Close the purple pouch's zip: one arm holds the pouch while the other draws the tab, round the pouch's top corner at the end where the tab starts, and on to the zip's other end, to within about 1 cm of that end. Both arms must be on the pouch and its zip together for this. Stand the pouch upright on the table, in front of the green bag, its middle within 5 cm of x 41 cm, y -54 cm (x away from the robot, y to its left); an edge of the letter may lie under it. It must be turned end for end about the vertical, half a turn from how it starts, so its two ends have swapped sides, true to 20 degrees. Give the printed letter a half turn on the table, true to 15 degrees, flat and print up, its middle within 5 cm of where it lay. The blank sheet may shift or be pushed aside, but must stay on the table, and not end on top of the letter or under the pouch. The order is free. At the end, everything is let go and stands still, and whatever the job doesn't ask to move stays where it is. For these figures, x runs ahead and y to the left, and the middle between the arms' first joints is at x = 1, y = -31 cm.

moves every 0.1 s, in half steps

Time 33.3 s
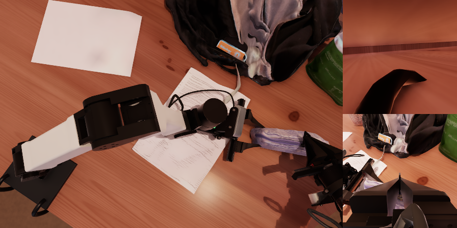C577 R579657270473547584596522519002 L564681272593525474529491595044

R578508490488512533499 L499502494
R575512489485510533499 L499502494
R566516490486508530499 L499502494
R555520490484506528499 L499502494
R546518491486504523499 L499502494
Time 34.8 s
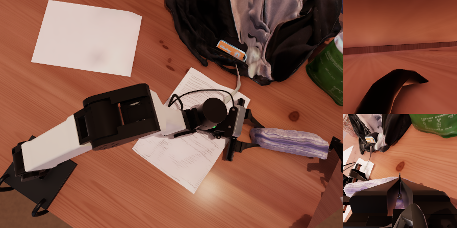C577 R601668268458548577579561505002 L564682272593525474529491595044

R512520493492504502499
R509524492490504504499
R511528491489506502499
R511528491489506502499
R509524492489506502499
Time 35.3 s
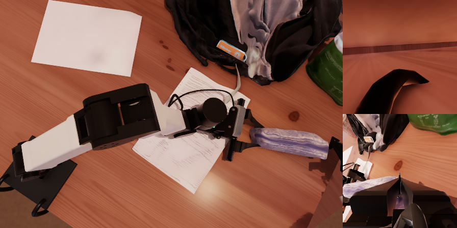C577 R601670269458548577578562504002 L564682272593525474529491595044

R508520490489504502499
R508518490491504501499
R508518490491504501499
R508518490493504500499
R506516491493504500499
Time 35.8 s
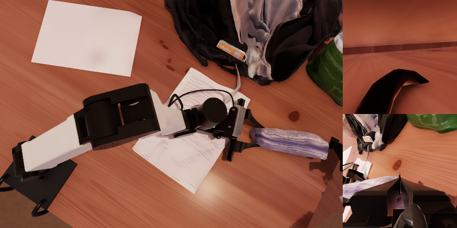C577 R602671268458549576578563503002 L564682272593525473530491595044

R506514491493504500499
R505512492493504500499
R503512493495502499499
R503510493
R502510496
R502510496
R502508496
R502508496
R502508496
R502508499
R502508499
R503508498
R503506498
R502506499
R501506497
R503506498
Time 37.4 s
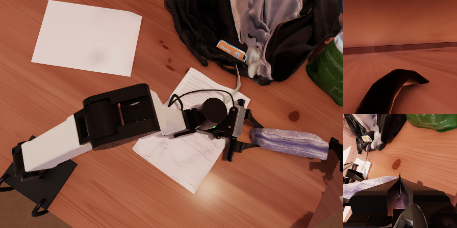C577 R602671268458550576578563502002 L564682272593525473530492595044

R505504497497502499514
R505502497497502499506
R500498500499500503507
R495486503506498506500
R494486506508498505500
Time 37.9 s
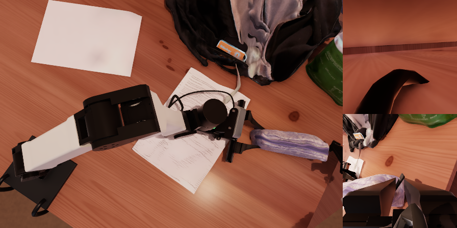C577 R604674267461555574580561497013 L564682271593525473530491595044

R491484505508498505500
R493482507508498505500
R493484507508498505500
R504474491508498505500
R515466474508498505500
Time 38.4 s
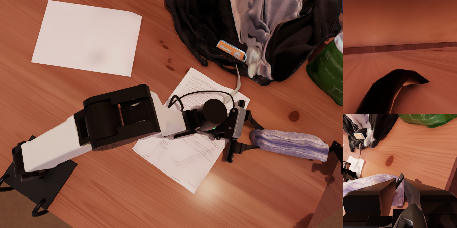C577 R605673265461554575579561497013 L564682271593525473530491595044

R525458461506498506500
R525456457505496504500
R515458460506494506500 L499502503500500500527
R511462465507494507500 L499500503500500500527
R501474483507496507507 L501500502500500500528
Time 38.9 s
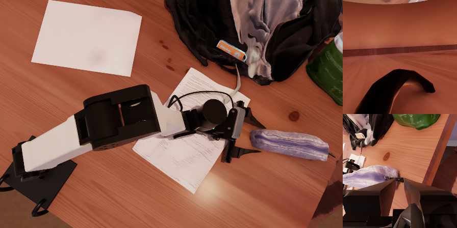C577 R614667255462555574580560497014 L563683270592527472531493595068

R490480499509498506507 L505492504501498497511
R486484508509498506505 L504492502
R487482510509498506500 L502492503
R490482511510498505500 L502492503
R490482511509498506500 L503494501
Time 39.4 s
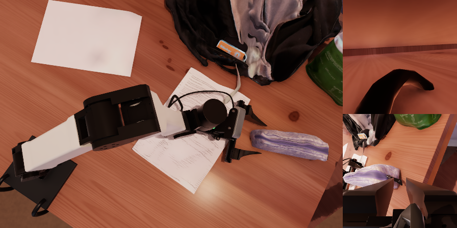C577 R613666254460553575579561498019 L563683271592526473530492595075

R492486510507498503531 L489478505
R494492506504498502531 L474462507
R497496502501500502540 L456458513
R498498501500500500529 L451468511
R500500500500500500518 L454476509
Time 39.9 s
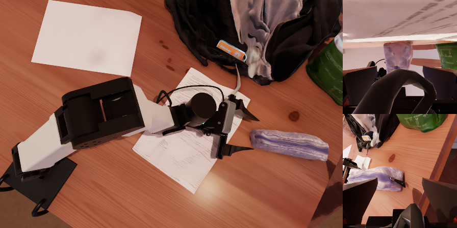C577 R612664255459551576578562500073 L555675273593526474529492595075

R500500500500500500505 L464478506
L474484504
L479486504
L480488503
L482490502
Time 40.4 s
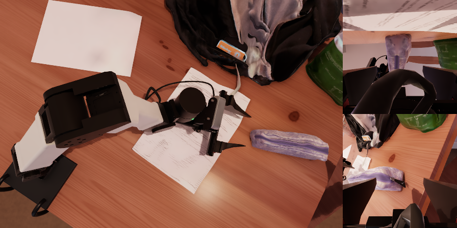C577 R612664255459551576578562500075 L550672275593526474529492595075

L487492501
L487492501
L485490502
L485490502
L491494501
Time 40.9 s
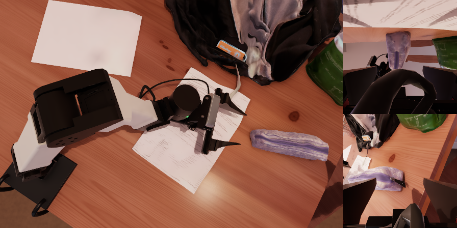C577 R612664255459551576578562500075 L546670276593526474529492595075

L496498498
hold
hold
hold
hold
hold
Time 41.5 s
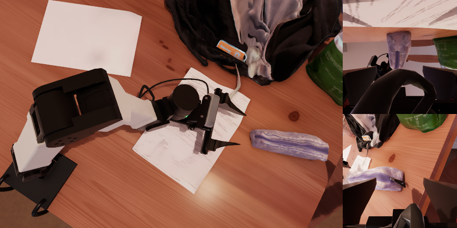C577 R612664255459551576578562500075 L546670275593526473530492595075

hold
hold
hold
hold
hold
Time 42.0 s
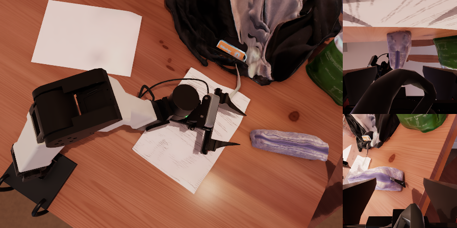C577 R612664255459551576578562500075 L546670275593526473530492595075

hold
hold
hold
hold
hold
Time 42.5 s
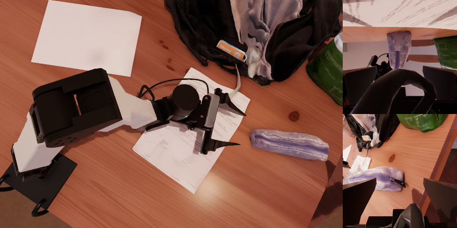C577 R612664255459551576578562500075 L546670275593526473530492595075

done
